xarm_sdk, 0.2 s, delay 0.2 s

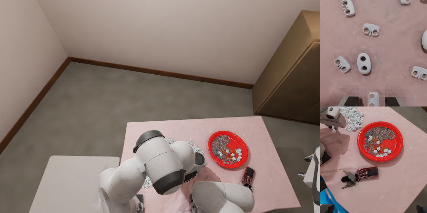R 113 -625 370, 21 24 -95, 74 -67 0, 78. L 182 -157 17, 0 2 -100, 57 -82 -2, 26. Camera -107 20 1199, 57 1 -82, -1 -100 -2
right.set_servo_cartesian([112.6, -624.6, 369.8, 180.0, -18.6, 48.0])
right.set_gripper_position(850)
left.set_servo_cartesian([181.6, -156.7, 17.5, -179.1, -0.4, 34.5])
left.set_gripper_position(280)

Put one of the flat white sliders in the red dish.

left.set_servo_cartesian([183.3, -156.4, 9.4, -179.7, 0.3, 33.8])
left.set_gripper_position(287)
